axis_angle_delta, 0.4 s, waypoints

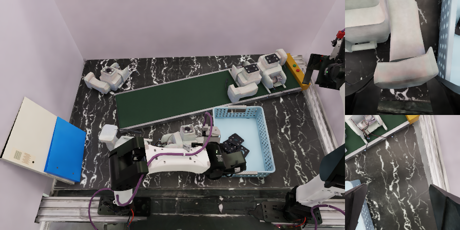R 399 -395 262, 68 -16 -72, -23 -97 0, 89. L 163 8 80, 65 10 -75, 6 -99 -9, 59. Camera -182 65 968, 52 7 -85, 5 -100 -5

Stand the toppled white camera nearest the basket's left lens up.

right position: 0.0 0.0 0.0; rotation: 0.90 0.36 0.25 0.5; gripper: 8.9
left position: -1.6 1.1 -1.2; rotation: -0.11 -0.99 0.13 17.1; gripper: 5.6
